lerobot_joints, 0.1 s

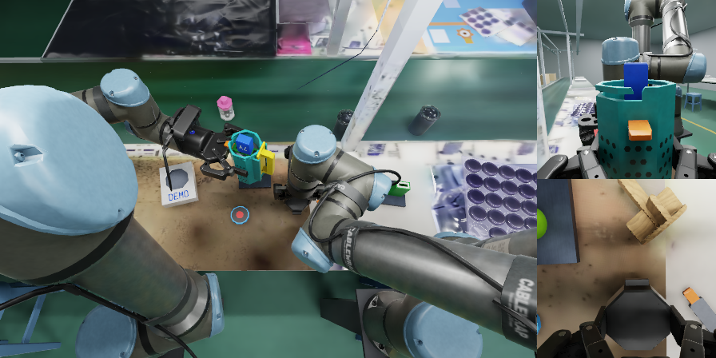R joints -35 -91 -136 -43 91 55, 322 -72 45, 0 1 -100, 0 -100 -1, 69. L joints -73 -106 -112 -140 37 178, 355 50 234, -37 -93 0, -93 37 0, 69. Camera 72 7 749, 41 1 -91, 0 -100 -1
{"right_j1.pos": -35.3, "right_j2.pos": -90.8, "right_j3.pos": -135.9, "right_j4.pos": -43.0, "right_j5.pos": 91.5, "right_j6.pos": 54.9, "right_grip.pos": 79, "left_j1.pos": -73.4, "left_j2.pos": -106.2, "left_j3.pos": -112.0, "left_j4.pos": -139.8, "left_j5.pos": 37.2, "left_j6.pos": 178.3, "left_grip.pos": 79}

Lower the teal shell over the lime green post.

{"right_j1.pos": -34.8, "right_j2.pos": -93.1, "right_j3.pos": -137.0, "right_j4.pos": -39.7, "right_j5.pos": 91.5, "right_j6.pos": 55.4, "right_grip.pos": 33, "left_j1.pos": -73.4, "left_j2.pos": -106.2, "left_j3.pos": -112.0, "left_j4.pos": -139.8, "left_j5.pos": 37.2, "left_j6.pos": 178.3, "left_grip.pos": 33}
